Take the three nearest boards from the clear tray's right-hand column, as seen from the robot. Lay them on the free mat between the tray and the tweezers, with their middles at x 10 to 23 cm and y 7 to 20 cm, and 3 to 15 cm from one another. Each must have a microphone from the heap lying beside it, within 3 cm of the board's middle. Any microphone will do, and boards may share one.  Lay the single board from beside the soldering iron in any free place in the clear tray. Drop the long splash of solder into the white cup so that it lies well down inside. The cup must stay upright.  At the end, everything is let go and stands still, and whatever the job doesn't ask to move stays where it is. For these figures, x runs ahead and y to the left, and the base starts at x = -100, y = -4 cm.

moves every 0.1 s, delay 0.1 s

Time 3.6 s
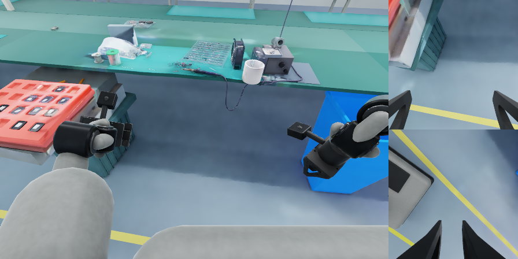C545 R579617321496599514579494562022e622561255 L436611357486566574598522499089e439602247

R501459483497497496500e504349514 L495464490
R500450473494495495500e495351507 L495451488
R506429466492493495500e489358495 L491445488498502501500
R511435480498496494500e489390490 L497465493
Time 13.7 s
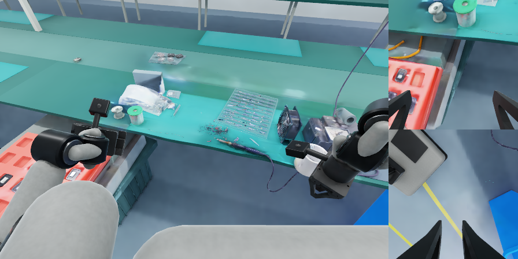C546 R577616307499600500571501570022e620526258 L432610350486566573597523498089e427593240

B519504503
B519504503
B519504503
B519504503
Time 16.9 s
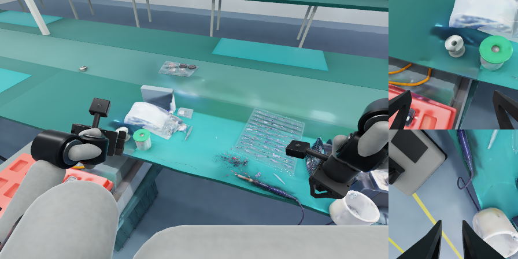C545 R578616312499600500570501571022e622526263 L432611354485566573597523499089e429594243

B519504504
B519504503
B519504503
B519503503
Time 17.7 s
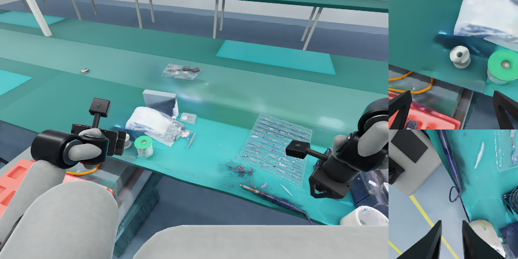C545 R578615307499600500571501571022e621525258 L433609350485566573597523499089e428592239

B520504503
B519504503
B519504503
B519504503
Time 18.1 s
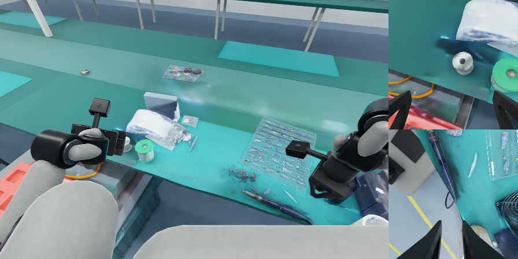C545 R581619310499600500570501571022e625528262 L435613351485566573597523500089e432596241

B519504504
B519504503
B519504503
B519504503
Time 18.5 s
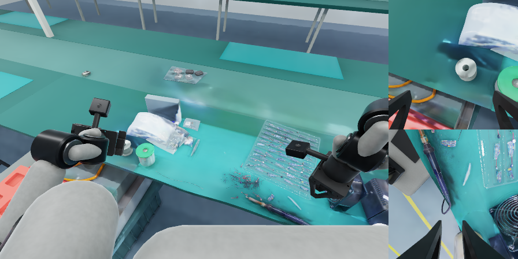C545 R577616305499600500572501570022e620526255 L433610350486566574597523497089e427593240

B519504503
B519504503
B519504503
B519504503
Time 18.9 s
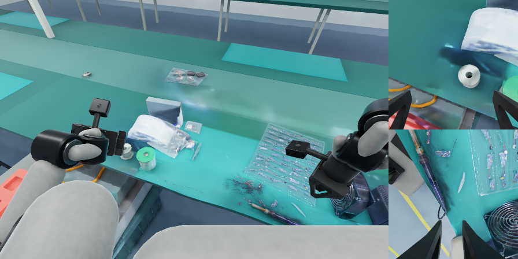C545 R581613310499600500570501571022e625523261 L436607352485566573597523499089e432590241

B519504504
B515503503
B510502501
B505501500
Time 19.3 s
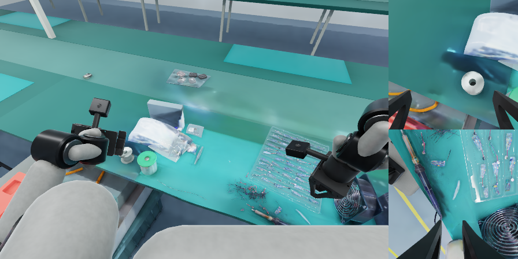C546 R577616307499600500571501570022e620526257 L432610350486566573597523498089e427593240

hold
hold
hold
R507510496499501500500
R515520491499502499500
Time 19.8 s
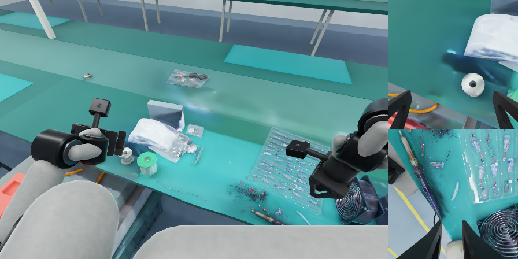C546 R579618305499600501571500570022e622528255 L433612348486566573597523498089e429595237

R515531490499503499500
R510537491499503500500
R505536494499502500500
R501522496
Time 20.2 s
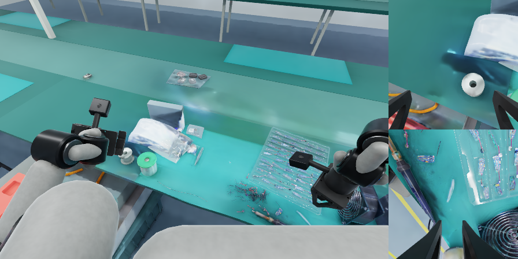C546 R584629302500600500573500568022e622530254 L433612348486566573597523498089e429595237

R499518498500501500500e497506505
R500518500e496505506
R502514506502501499500
R500509512503501500500
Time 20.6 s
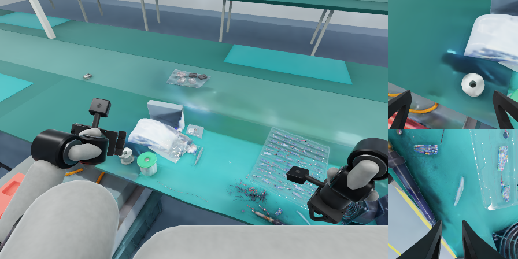C546 R584638299500600497575502566022e621535256 L433612348486566573597523498089e429595237

R499509504
R501509502
R499508501
R500509501
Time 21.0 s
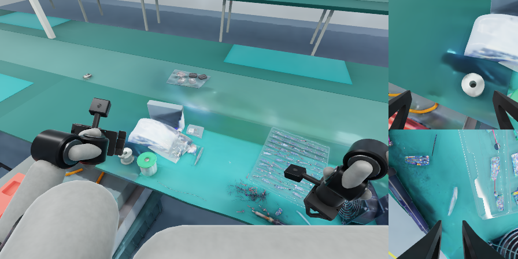C546 R584640301500600499575501566022e621537257 L433612348486566573597523498089e429595237

R500507502
R501507502
R500506502e497500504
R501505502e497499504
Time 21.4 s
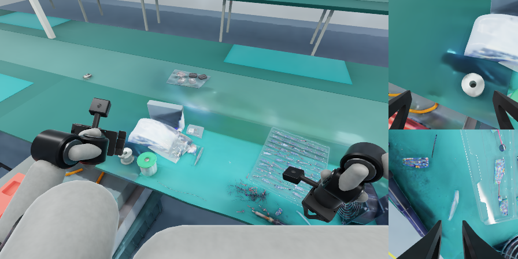C546 R584644300499600498575502566022e621539258 L433612348486566573597523498089e429595237

R500500503
R500497508
R501499505
R500499503
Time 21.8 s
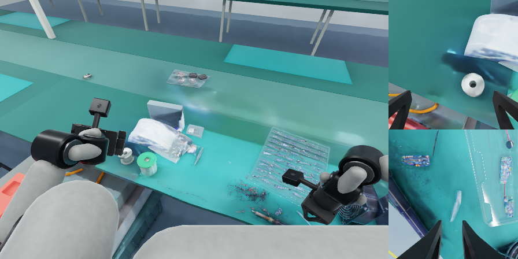C546 R583644300500600498575502566022e621539258 L433612348486566573597523498089e429595237

R501499503
R501499503
R501500503
R500500502
hold
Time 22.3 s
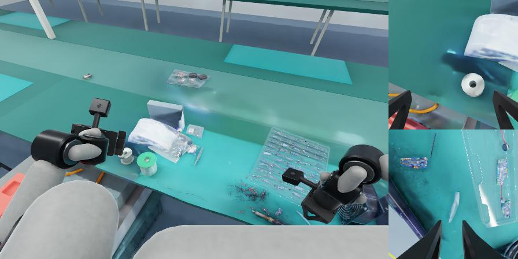C546 R584644301500600499575501566022e621539259 L433612348486566573597523498089e429595237

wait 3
R500503501
R500506501
R501508501
R500506500
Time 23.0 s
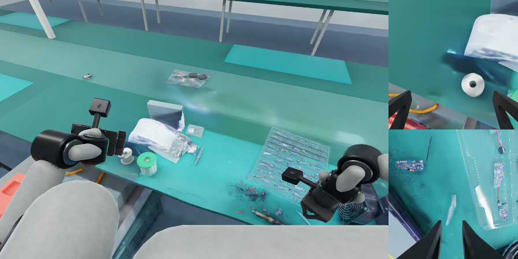C546 R584645302500600500575500566022e620540259 L433612348486566573597523498089e429595237

R499506499
R498508498
R499510498
R499509497
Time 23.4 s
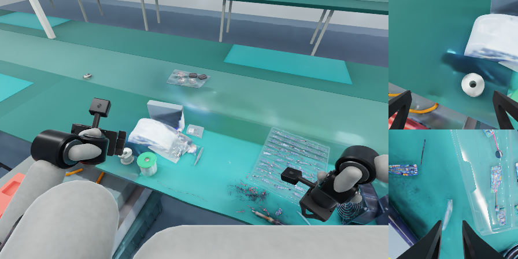C546 R584647303501600500575500566022e620541260 L433612348486566573597523498089e429595237

R499507497
R499507498
R499507498
R499507497
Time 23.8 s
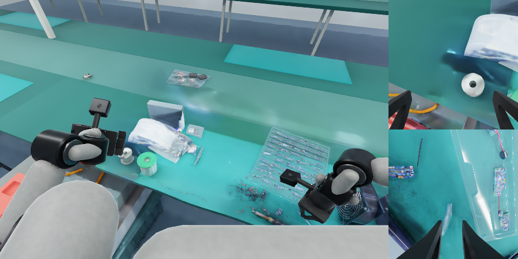C546 R585649303501600500575499566022e620543260 L433612348486566573597523498089e429595237

R498507497
R499508497
R499507497
R499507498
